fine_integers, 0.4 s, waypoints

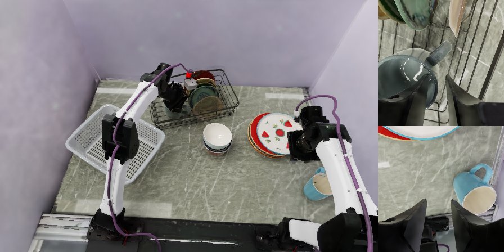R 243 -348 169, 31 -18 -93, -2 -98 19, 38. L 503 109 109, 29 -52 -81, -86 -50 2, 28. Camera -122 24 903, 55 3 -83, 5 -100 -1
24289,-34772,16948,29176,139,4634,3768,50347,10893,10871,23559,-13433,7619,2802

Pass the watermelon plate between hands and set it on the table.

32812,-25706,16871,25722,4230,5906,3754,50647,10914,10311,23602,-13299,7741,2800
